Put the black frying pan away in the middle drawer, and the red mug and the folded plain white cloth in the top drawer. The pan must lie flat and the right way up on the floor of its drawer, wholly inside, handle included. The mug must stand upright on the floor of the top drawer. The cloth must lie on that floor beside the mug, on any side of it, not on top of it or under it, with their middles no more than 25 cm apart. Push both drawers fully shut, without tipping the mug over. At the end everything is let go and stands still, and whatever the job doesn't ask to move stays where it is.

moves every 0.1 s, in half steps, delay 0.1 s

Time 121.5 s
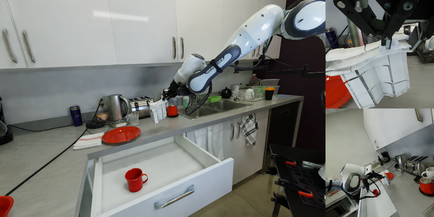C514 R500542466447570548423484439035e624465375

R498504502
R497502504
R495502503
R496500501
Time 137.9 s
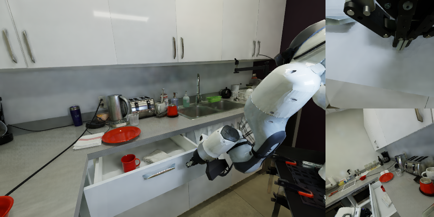C514 R524625407460576552420499440001e599501324

R445504607511494506500
R442504609511494506500
R442504611511494506500
R445504607513494506500
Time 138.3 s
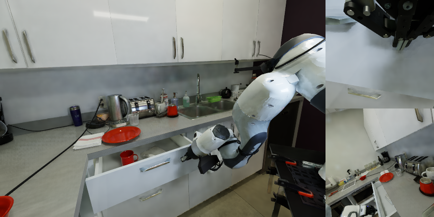C514 R519625419458573554420500440001e594506330

R445506607513494508500
R445506607513494508500
R445508605511494508500
R445508607511494508500
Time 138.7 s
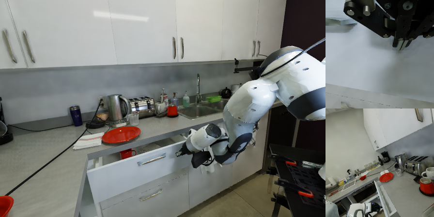C514 R513625432456569557421500439001e591512338

R444508609513494508500
R448508602511494506500
R451508594511494506500
R456508583509494505500
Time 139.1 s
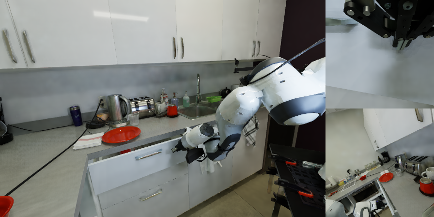C514 R507625446453565560421500438001e588519348

R465508564508494503500
R471508552506496503500
R474508545
R479510533
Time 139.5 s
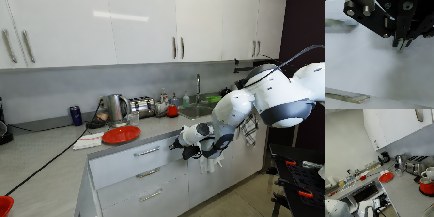C514 R503625454451562561422500437001e587523354

R483512534
R485512534
R485512536
R485512536
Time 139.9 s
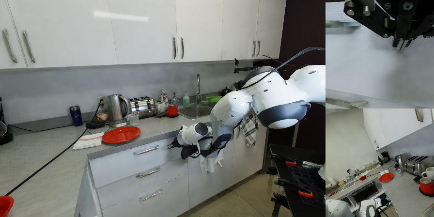C514 R501624457450561561422499437001e587524357

R485514536
R487514537
R487514533
R490514527
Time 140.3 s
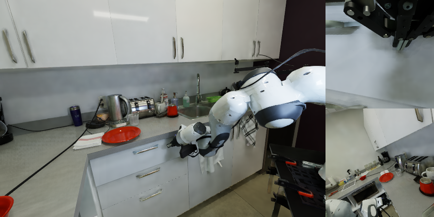C514 R499624460450561561422500437001e587525359

R493514521
R496514518
R496514514
R498514512
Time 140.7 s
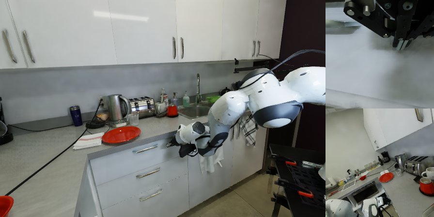C514 R498624462450561561423500437001e588526361

R499510510
R501510506
R501508506
R501504506
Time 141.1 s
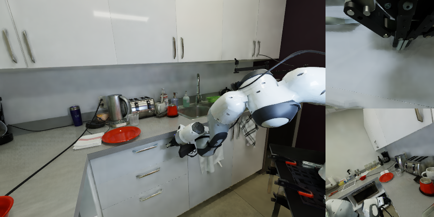C514 R498625462450561561423500436001e588526363

R503504506
R503502506
R503500506
R503500506
R514498488500500500514
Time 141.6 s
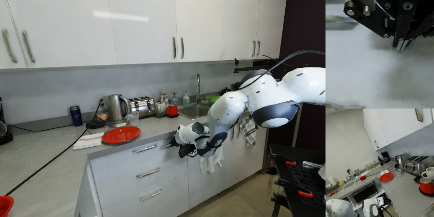C514 R498626462450562561423500436001e588526363

R524496471500500500506
R542486447498500498522
R557474427497502495513
R559468421495502495516
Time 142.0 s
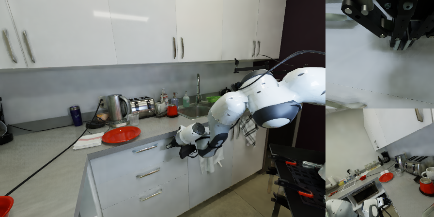C514 R498627461450562561423501436009e588526362

R565452412493502495532
R569442409489504492526
R573442413489504492523
R573442413487502492539
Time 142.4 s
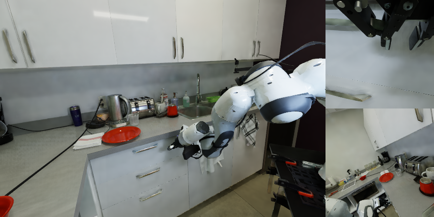C514 R503623451451564559423501436040e588518354

R572450417487502490530
R569458423487502490522
R566466428487502490514
R559474438489502492505
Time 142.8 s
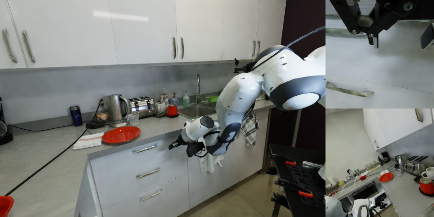C514 R508616444453567557423501436072e590508349

R552480443489502492514
R548482448491502493514
R545484452491502493512
R543484451491502495500
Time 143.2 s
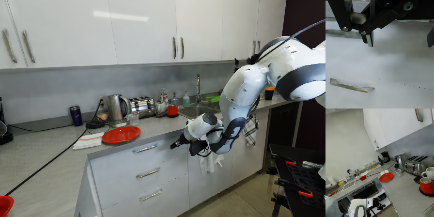C514 R511614440454569556423501436086e592502348

R541484453491502495500
R541486453491502495500
R539486455493500495500
R536490459493500495500
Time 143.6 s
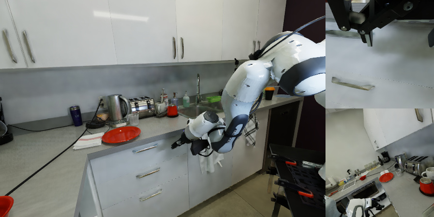C514 R513612438455570555423501436088e594499347

R533492464493500495500
R533494468493502495500
R530494470494502497500
R528496470494502497500
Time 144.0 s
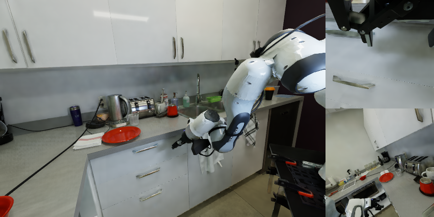C514 R514612437456571555423501436088e595497346

R526496471494502497500
R525498481
R519500493
R510500499
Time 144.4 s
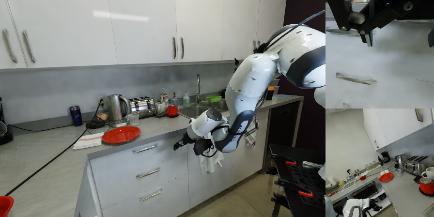C514 R516611433456573553423500436088e596494345

R503502505
R497502506
R495502505
R493502505
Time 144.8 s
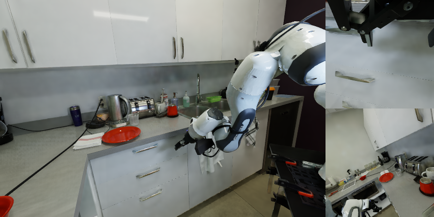C514 R518611432457573553423500437088e597492345

R493502505
R493502505
R493502505
R493502505
R493502505
R495502503
R495504503
R498504502
R498504502
R500504502
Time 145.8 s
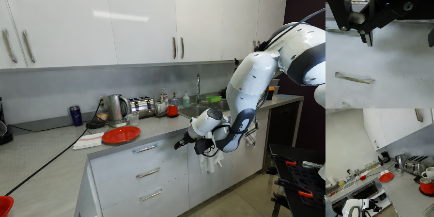C514 R517611433457573553423500437088e597493345

hold
hold
hold
hold
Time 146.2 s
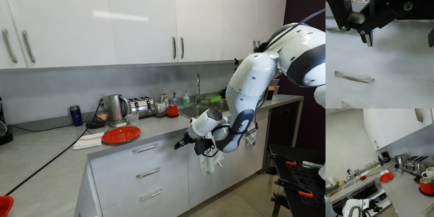C514 R517611433457573553423501437088e596493345

hold
hold
hold
hold
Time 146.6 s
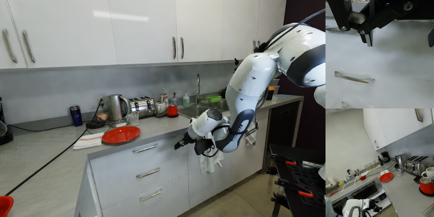C514 R517611433457573553423501437088e596493345

hold
hold
hold
hold
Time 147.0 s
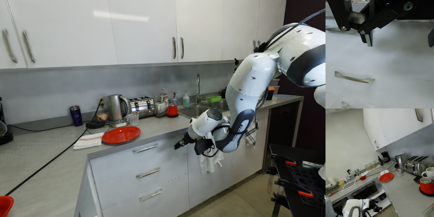C514 R517611433457573553423501437088e596493345

hold
hold
hold
hold
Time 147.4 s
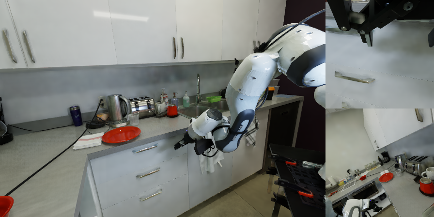C514 R517611433457573553423501437088e596493345

done
